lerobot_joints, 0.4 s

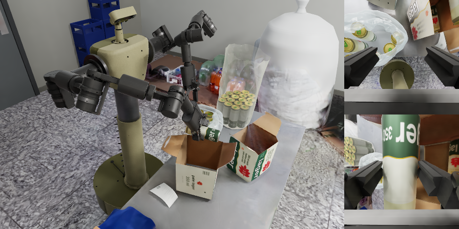R joints 9 80 142 44 -24 57 3, 566 -86 291, 10 54 -84, 18 -84 -52, 56. L joints -38 88 20 -80 61 -67 108, 417 61 315, 27 -17 -95, -1 -99 17, 75. Camera 935 -886 982, -46 68 -56, 83 56 0
{"right_j1.pos": 9.1, "right_j2.pos": 79.8, "right_j3.pos": 142.1, "right_j4.pos": 44.0, "right_j5.pos": -24.4, "right_j6.pos": 56.6, "right_j7.pos": 3.2, "right_grip.pos": 72, "left_j1.pos": -37.8, "left_j2.pos": 88.1, "left_j3.pos": 19.8, "left_j4.pos": -80.2, "left_j5.pos": 61.1, "left_j6.pos": -67.5, "left_j7.pos": 108.0, "left_grip.pos": 97}

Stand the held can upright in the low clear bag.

{"right_j1.pos": 11.3, "right_j2.pos": 82.2, "right_j3.pos": 141.0, "right_j4.pos": 42.9, "right_j5.pos": -20.6, "right_j6.pos": 60.7, "right_j7.pos": 16.5, "right_grip.pos": 52, "left_j1.pos": -42.0, "left_j2.pos": 86.3, "left_j3.pos": 17.9, "left_j4.pos": -84.3, "left_j5.pos": 63.0, "left_j6.pos": -65.1, "left_j7.pos": 102.6, "left_grip.pos": 100}
